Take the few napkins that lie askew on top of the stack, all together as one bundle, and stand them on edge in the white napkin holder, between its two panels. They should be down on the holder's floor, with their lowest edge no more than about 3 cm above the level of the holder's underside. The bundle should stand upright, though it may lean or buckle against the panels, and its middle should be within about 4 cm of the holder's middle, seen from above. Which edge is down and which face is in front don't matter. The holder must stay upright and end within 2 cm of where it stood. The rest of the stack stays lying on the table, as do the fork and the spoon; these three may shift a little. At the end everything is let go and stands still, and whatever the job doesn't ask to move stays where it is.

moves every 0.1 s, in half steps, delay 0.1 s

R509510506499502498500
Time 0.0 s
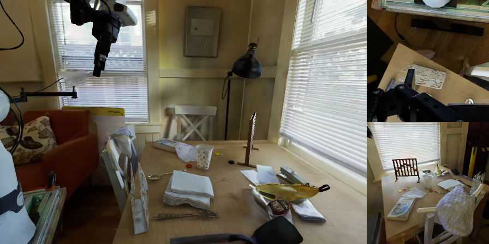C513 R434499391488594469449521583087e358441331

R518520511498502497500
R537540522497504492495
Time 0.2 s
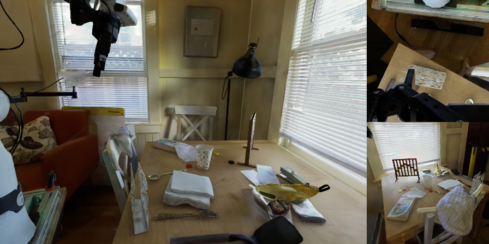C513 R434499391488594469449521583087e358441331

R554556532494506489495
R561562531492508489500
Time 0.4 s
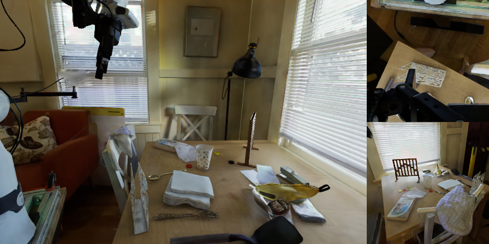C513 R436502393489594469450522584084e359440332

R567566532489508488500
R571566534489508488500
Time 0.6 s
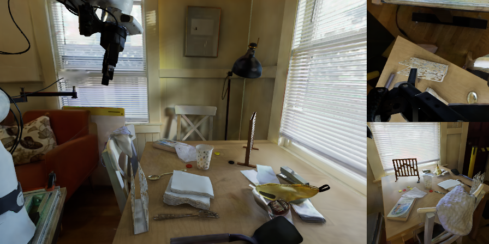C513 R441508396491594467452525584082e363439335

R573566537490508487500
R556548528493506490500
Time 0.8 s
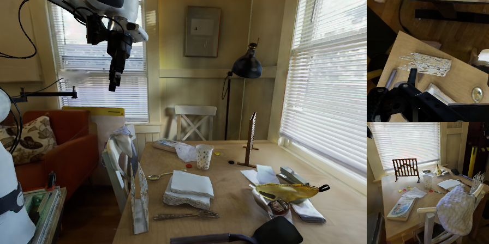C513 R445512398493594466453527584082e366438337

R556548528493508490492
R560550530492508489492
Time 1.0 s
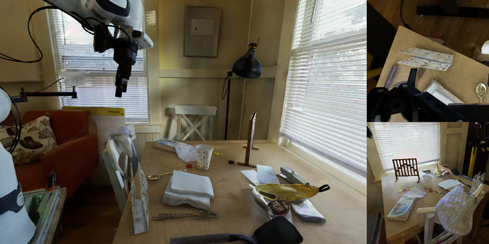C513 R449517400494593464455530584080e370436340

R568556534490508487494
R554544529493506490500
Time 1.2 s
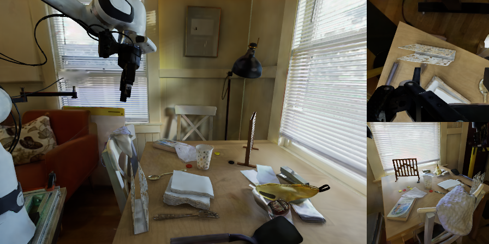C513 R452520402496593463457532585074e373436342

R557546532491506492495
R565548536493506490495
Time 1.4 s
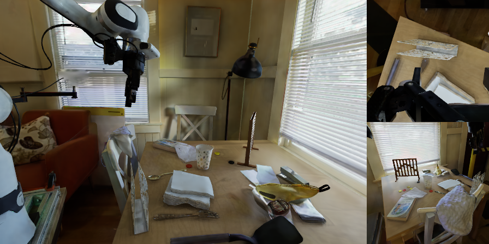C513 R455524403497592461459534584074e377435344

R573554543492508489500
R559542535493506490500
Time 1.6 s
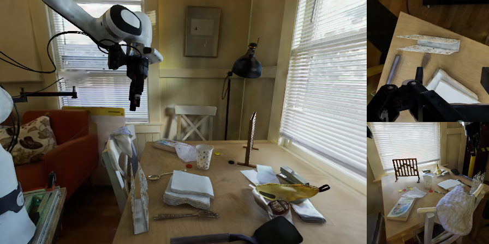C513 R460529406500591459461537584069e382435347

R560546537492506493500
R564550539493506490500
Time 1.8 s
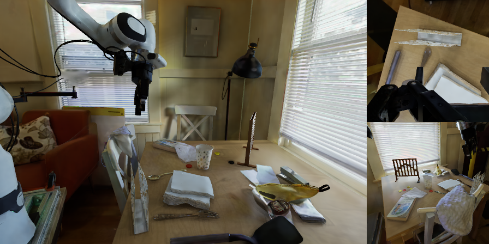C513 R463533408500590457463540584069e387435350

R571556544492508489500
R558544537494506492500
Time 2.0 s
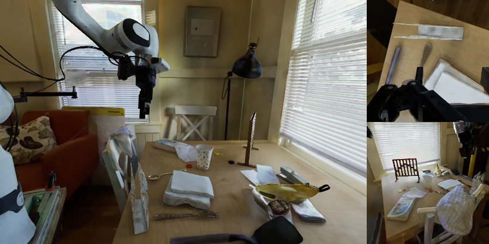C513 R466535409502590456464542584069e391435352

R560548540494506492492
R564552542494506492492
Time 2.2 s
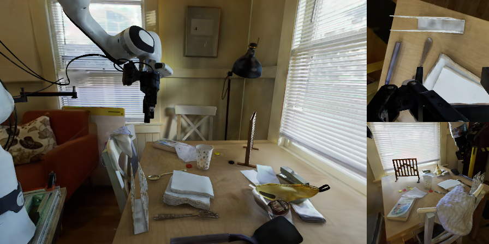C513 R470540412503589454466544583067e398436355

R572558546493506490494
R557546539495506494500
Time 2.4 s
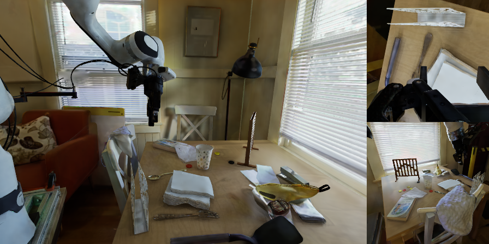C513 R474544413505588452468547582061e403438358

R558552541495506494500
R563554543494506492500
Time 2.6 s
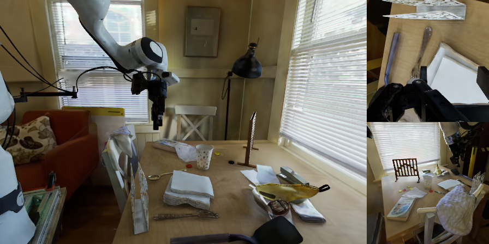C513 R477547415505587451469548582061e407439359

R569560548492506489500
R555548543494506492500
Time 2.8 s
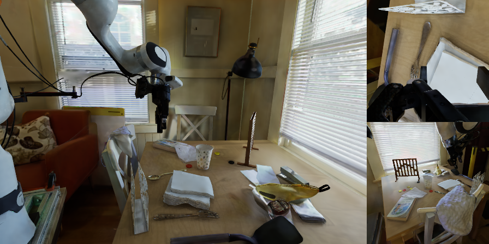C513 R481550417507586450471550582061e412441362

R555554546492506493492
R561556544491506492492
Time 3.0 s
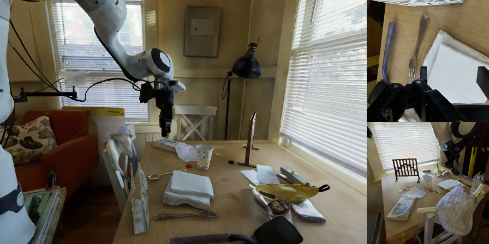C513 R485556420508585448473552581059e419445365

R568560544488506491494
R554546535490506493500
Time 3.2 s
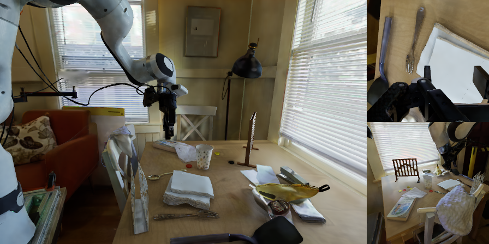C513 R489560423510584447475553581053e424448368

R554548535488508494500
R559550535488508494500
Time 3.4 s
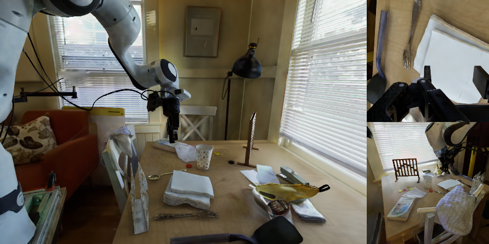C513 R492563424510584446476555580053e427451371

R567554539487508492500
R554542532490506493500
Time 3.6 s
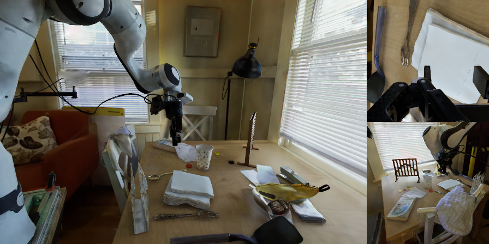C513 R495567426510583445477556580053e431455374

R551542531490506493492
R547536529490506493492
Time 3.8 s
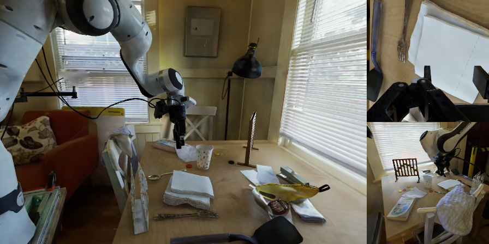C513 R499572429511581443479558579051e435460378

R546530528490506493494
R542528526490504493500
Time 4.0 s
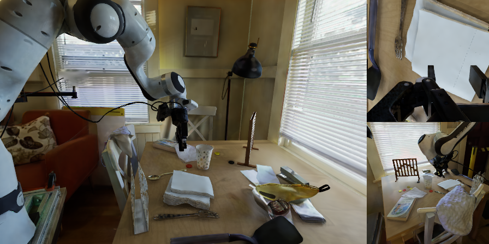C513 R502574430511581442480559578045e436463379

R538524521491504494500
R532518516491504494500
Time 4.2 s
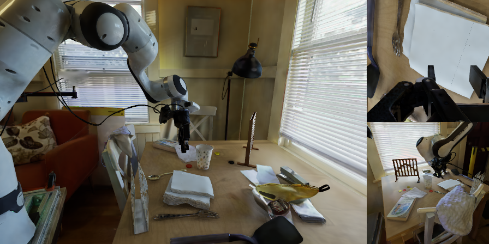C513 R504577432512580441481561577045e438467382

R528514514491504494500
R525510514492504496500
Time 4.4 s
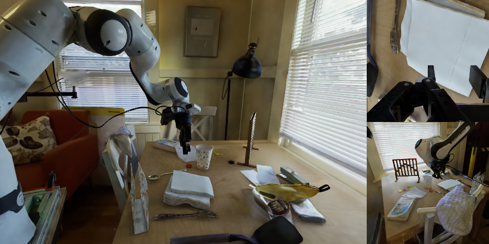C513 R506579433512579440482561577045e440470384

R524508512492504496500
R523508510492502496500
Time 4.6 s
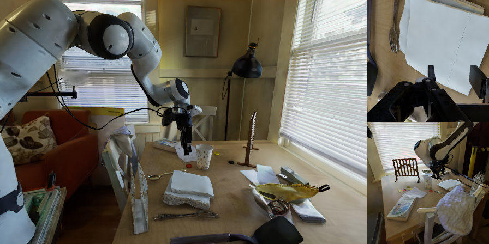C513 R507580434512579439483562577045e440471385

R523508510494502495500
R519504508494502495500
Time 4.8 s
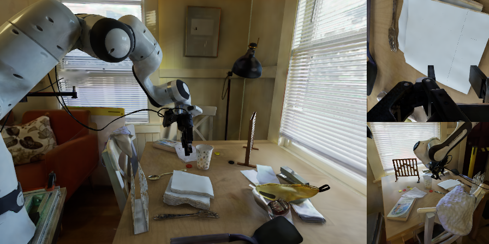C513 R508580434512578439483562576045e441473386

R515500506494502495500
R512496503495502496500
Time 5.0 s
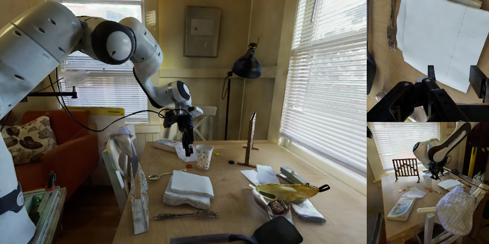C513 R508581434512578439483563576045e441474386

R510494503495502496500
R508494501495502496500
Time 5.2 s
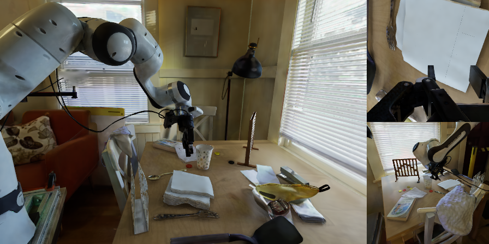C513 R509581435512578439483563576045e441474387

R508494501495502496500
R507496502
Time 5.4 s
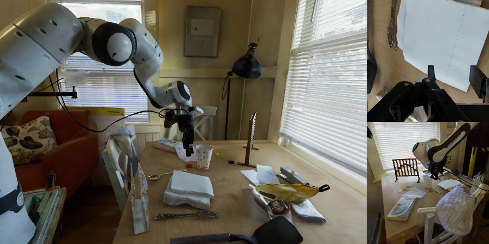C513 R509581435512577438484563576045e441475387

R506500501
R503500500
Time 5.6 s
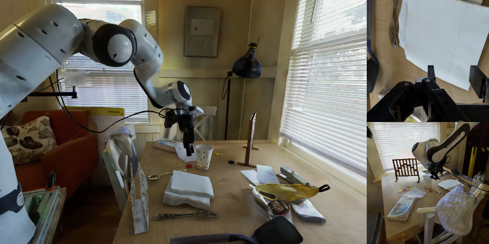C513 R509580435513577437485564575045e441475388

hold
hold
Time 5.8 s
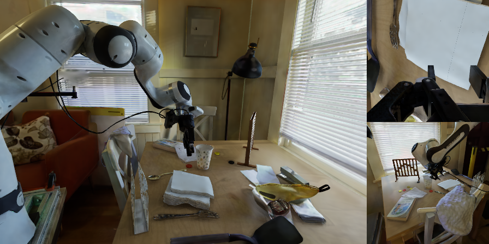C513 R510581435513576437485565575045e441476388

hold
hold
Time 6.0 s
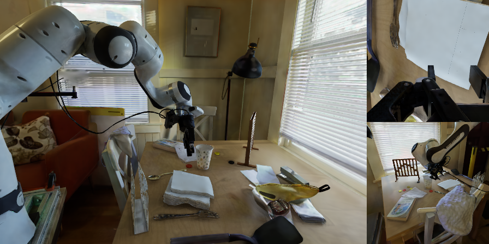C513 R510581435513576437485565575045e441476388

hold
R492518503497500500500
R486536508494500499500
R478562514492500499490
R472580519489502498490
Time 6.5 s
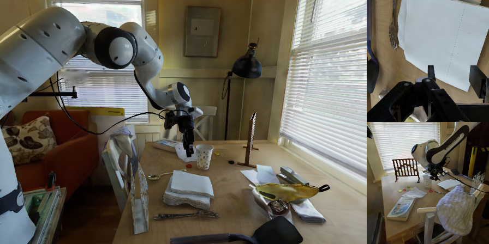C513 R508584435513575435485566574042e441478390

R473584520488502497492
R483578510490502497500
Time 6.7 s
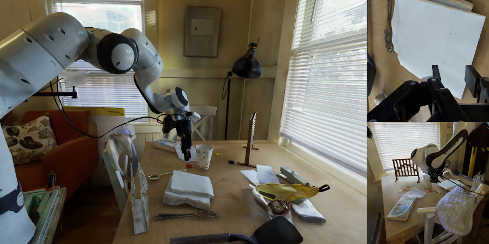C513 R506588436513574433486568572035e441481392

R491566502493502498500
R500552493
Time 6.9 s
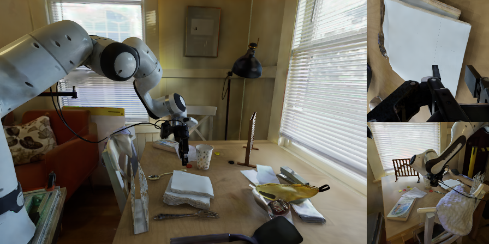C513 R504595437514571431486570570035e441485395

R505534494
R507524492
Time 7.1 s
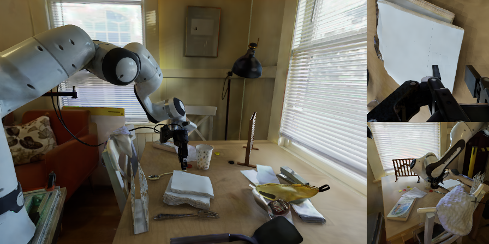C513 R503599436513570430487571569034e442488396

R507520492
R507518492
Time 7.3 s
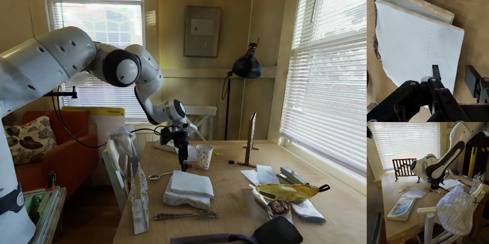C513 R504600435513569429487572568034e442489396

R506520491
R506522491
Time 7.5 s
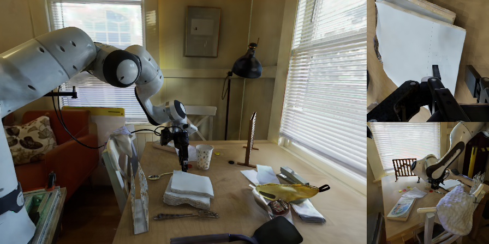C513 R504600434513569429488572568034e442489396

R504524489
R504524489
